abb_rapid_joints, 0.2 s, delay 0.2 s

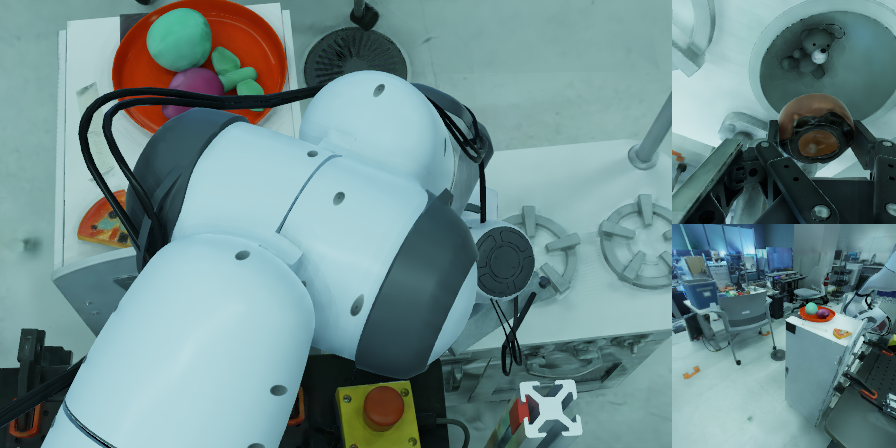R joints -28 69 -2 -93 90 160 -149, 527 -290 -298, 39 15 -91, -54 84 -10, 59. Camera 64 -173 822, 42 -1 -91, -2 -100 0
MoveAbsJ [-28.2,69.1,-1.5,-93.4,89.9,160.0,-149.0], vmax, fine, tool0;
g_MoveTo 59.1;

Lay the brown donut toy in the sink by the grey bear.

MoveAbsJ [-27.5,72.8,-1.8,-89.7,88.7,160.1,-147.4], vmax, fine, tool0;
g_MoveTo 19.4;
